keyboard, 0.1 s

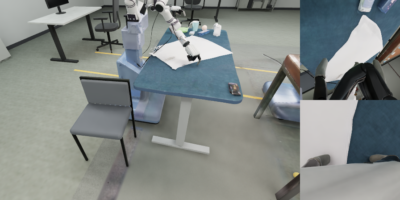R 332 588 1172, 33 91 24, 59 0 -81, 72, tips -20 80 135, -31 141 146, -28 70 86, -43 79 73, -62 80 69. L 304 424 1869, 27 74 -62, 88 -45 -15, 100, tips 26 66 139, 37 158 147, 33 78 77, 44 84 63, 57 82 49. Camera 601, -2 64 77, 100 2 0

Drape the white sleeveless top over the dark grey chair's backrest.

R> a1 f2 w1 x2
